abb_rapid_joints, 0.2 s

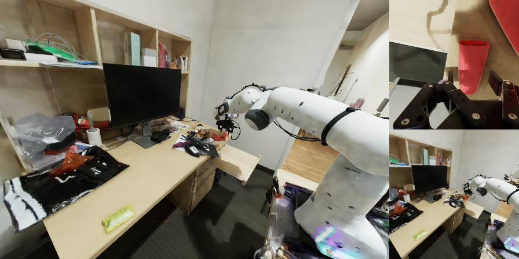R joints -22 82 -42 -52 40 133 29, 568 -593 28, 1 -26 -97, 99 14 -2, 59. Camera 233 505 549, 46 -78 -42, -83 -55 11
MoveAbsJ [-22.2,81.5,-42.4,-52.0,40.1,133.3,28.6], vmax, fine, tool0;
g_MoveTo 59.0;

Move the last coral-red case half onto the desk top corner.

MoveAbsJ [-15.0,69.5,-44.1,-67.3,39.7,133.3,25.0], vmax, fine, tool0;
g_MoveTo 87.4;
